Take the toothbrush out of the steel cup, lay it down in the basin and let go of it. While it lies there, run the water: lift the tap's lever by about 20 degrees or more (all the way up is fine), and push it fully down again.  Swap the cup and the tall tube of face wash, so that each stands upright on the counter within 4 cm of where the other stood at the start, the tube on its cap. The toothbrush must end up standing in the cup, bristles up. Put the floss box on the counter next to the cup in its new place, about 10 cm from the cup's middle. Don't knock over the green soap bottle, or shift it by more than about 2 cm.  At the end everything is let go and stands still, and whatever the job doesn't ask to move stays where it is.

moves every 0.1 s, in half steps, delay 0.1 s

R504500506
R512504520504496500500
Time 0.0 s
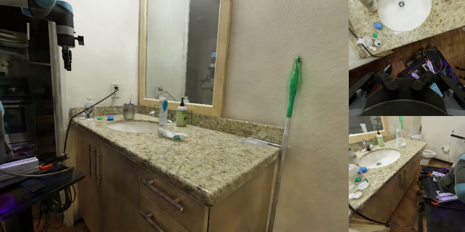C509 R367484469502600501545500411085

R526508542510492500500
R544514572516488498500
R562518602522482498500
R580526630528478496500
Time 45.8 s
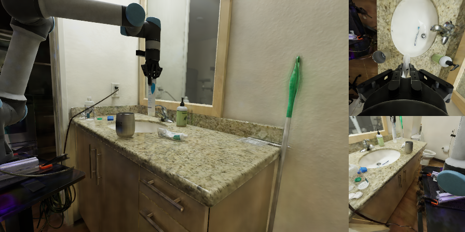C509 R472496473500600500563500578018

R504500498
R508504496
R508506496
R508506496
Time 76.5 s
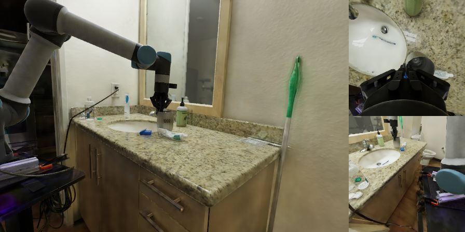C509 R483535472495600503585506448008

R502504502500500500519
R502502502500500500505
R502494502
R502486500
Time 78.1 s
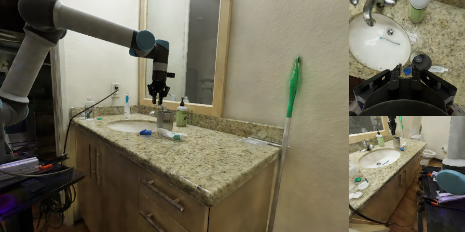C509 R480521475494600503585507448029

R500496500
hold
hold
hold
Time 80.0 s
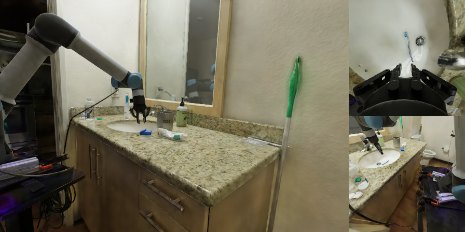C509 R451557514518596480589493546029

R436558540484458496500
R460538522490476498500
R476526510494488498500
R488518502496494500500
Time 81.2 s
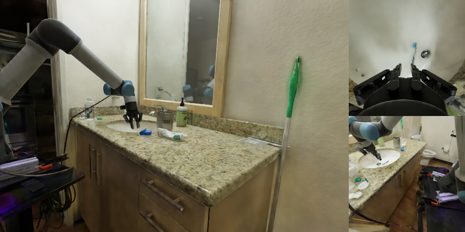C509 R441566520525594477576495564029

hold
R516522500510502506500
R552572498528502518500
R586616496548502526500
R596626494554502528500
R578600496544502522500
R552564496530500514500
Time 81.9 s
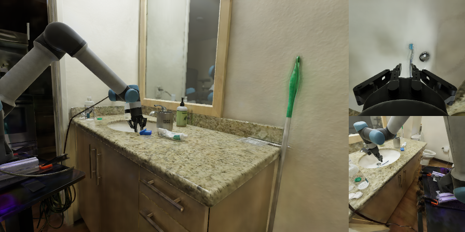C509 R449576520516598491578493563029

R530534496518500508500
R514516498508500504500
R506508498
R504504500
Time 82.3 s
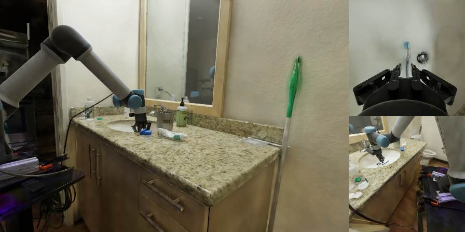C509 R454582520512599501578490562029

hold
hold
hold
hold
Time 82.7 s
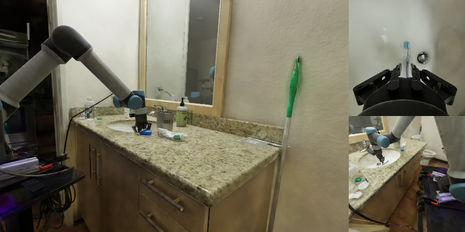C509 R454583520511599501578490562029

hold
R498500502492500494500
R496504508472502486500
R494502516452502474500
R492500520448502472500
R494498518458500476500
R494496514472500484500
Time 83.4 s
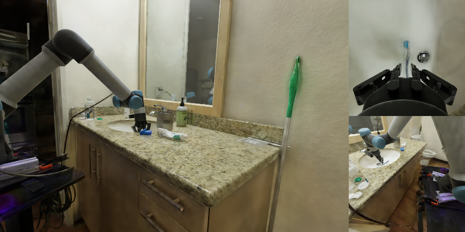C509 R454583521519597486578493562029

R496496508484500490500
R496498504492500494500
R496498502
hold
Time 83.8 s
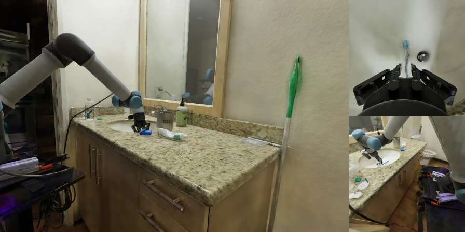C509 R454583522524594478578495563029

hold
hold
hold
hold
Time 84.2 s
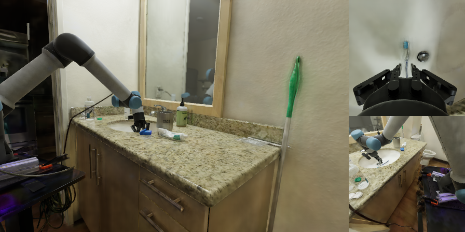C509 R453583522525594477578495563029

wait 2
R502510498
R504518496
R506528494
R508538492
R508534492
R508536492
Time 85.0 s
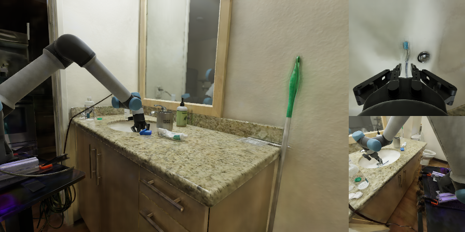C509 R454585522525594477578494563029

R510536490
R508534490
R508532490
R508526492
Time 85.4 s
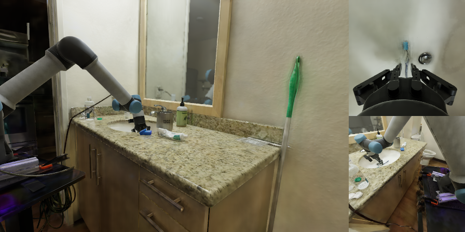C509 R455589521525594477578494563029

R506522494
R504516494500500502495
R504510496500500502495
R502506496500500502490
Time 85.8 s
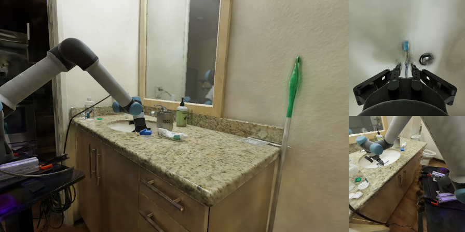C509 R455592521525594477578495563029

R502504496500500502490
R502502498500500500492
R502502498500500500495
hold
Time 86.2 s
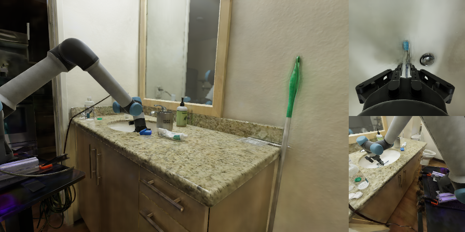C509 R455592520524594477578495563020

hold
R502500500500500500481
R502500500500500500481
R500500500500500500481
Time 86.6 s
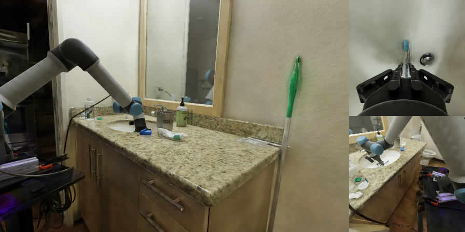C509 R455592520524594477578495563019

hold
R500500502500500500488
R500500502500500500491
R500492502500500500491
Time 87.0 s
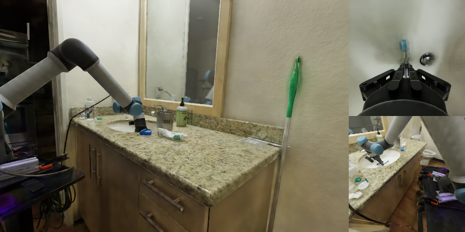C509 R455592520524594477578495563009

R500486502500500500491
R490444492506502502491
R484402486512506502491
R462372466526512508491
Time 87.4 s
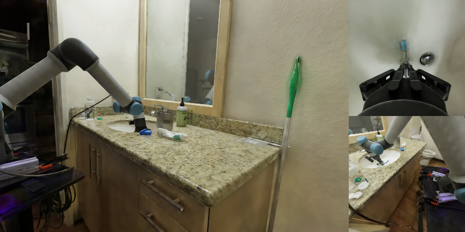C509 R455591520524594478578495563009

R444354448536518512491
R430350432546522514491
R442384442538518512491
R438384438542518512491
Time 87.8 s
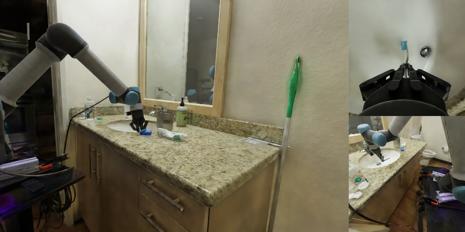C509 R450575515519598488582491557009

R446382438544520514491
R450370432550522514491
R466360428554524516491
R482354428556526516491
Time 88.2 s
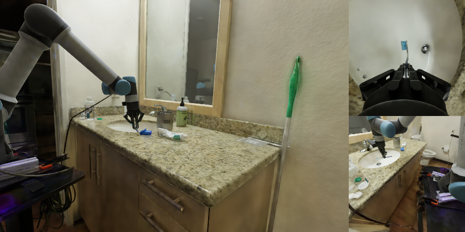C509 R443561507513599505587486548009

R510352430556526518491
R532352432556526518491
R560354434556526518491
R580354436556526518491
